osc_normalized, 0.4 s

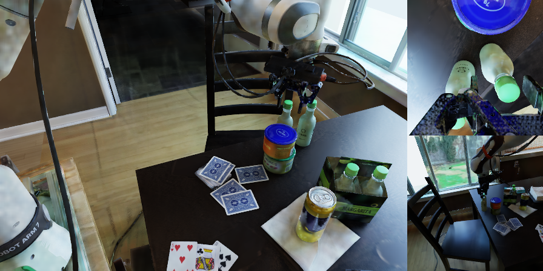R 719 38 148, 0 0 -100, -45 89 0, 58. Camera 172 -406 623, 37 66 -66, 85 -52 -4

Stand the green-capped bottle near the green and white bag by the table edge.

[-0.055, -0.003, 0.077, -0.007, 0.059, 0.001, -0.33]
